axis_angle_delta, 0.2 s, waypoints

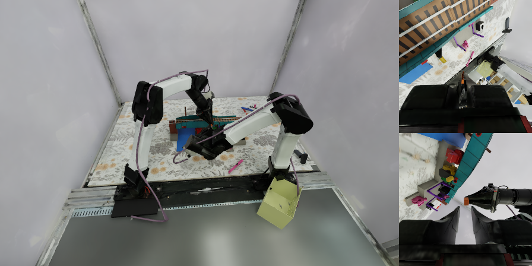R 216 -31 160, 94 3 -34, 28 51 81, 29. L 274 -43 163, -14 -56 -81, -27 -77 58, 7. Camera -381 67 707, 73 -6 -69, -8 -100 0

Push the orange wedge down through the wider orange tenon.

right position: 0.5 0.5 -0.3; rotation: 0.29 0.66 0.69 1.3; gripper: 3.0
left gripper: 0.0
